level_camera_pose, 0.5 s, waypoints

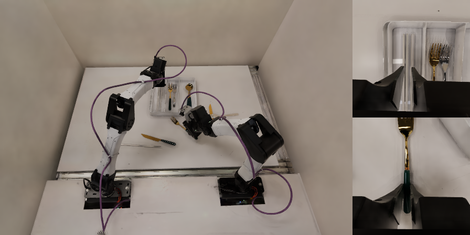R 83 935 476, -45 80 41, 68 1 73, 13. L -90 869 759, 2 72 70, 100 -2 -2, 12. Camera 954, 1 86 52, 100 -1 0
R521734369455580541568501573013 L477717440502572570600498498012

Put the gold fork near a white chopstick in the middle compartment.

R521733369455580541568501573000 L474713429512575565598502481040
